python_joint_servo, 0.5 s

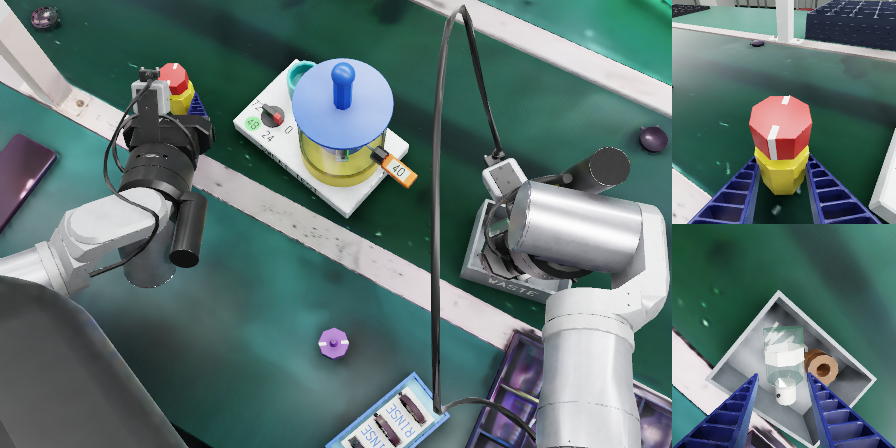R joints -77 -18 63 -40 -70 63 -126, 525 -50 56, 19 19 -96, 94 -30 13, 50. L joints 12 17 -13 -98 -60 58 -4, 327 449 34, 61 71 -36, 75 -66 -2, 42. Camera 188 -68 869, 21 24 -95, 75 -66 0
right.servo_j([-1.348, -0.322, 1.097, -0.691, -1.228, 1.105, -2.200])
right.gripper.move(0.050)
left.servo_j([0.206, 0.302, -0.227, -1.717, -1.047, 1.015, -0.074])
left.gripper.move(0.042)

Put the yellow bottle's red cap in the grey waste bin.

right.servo_j([-1.432, -0.432, 0.936, -0.955, -1.392, 1.355, -1.700])
left.servo_j([0.259, 0.401, -0.399, -2.160, -0.924, 1.191, 0.442])
left.gripper.move(0.030)
